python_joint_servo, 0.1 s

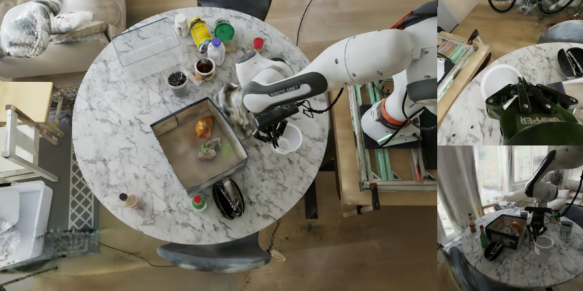R joints 41 22 -44 -127 49 105 33, 431 111 121, -36 56 -75, 90 41 -12, 6. Camera 633 463 1232, 0 -30 -95, -100 0 0
arm.servo_j([0.711, 0.388, -0.774, -2.217, 0.855, 1.827, 0.569])
arm.gripper.move(0.006)

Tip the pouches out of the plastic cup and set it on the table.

arm.servo_j([0.693, 0.399, -0.759, -2.210, 0.881, 1.828, 0.546])
arm.gripper.move(0.000)
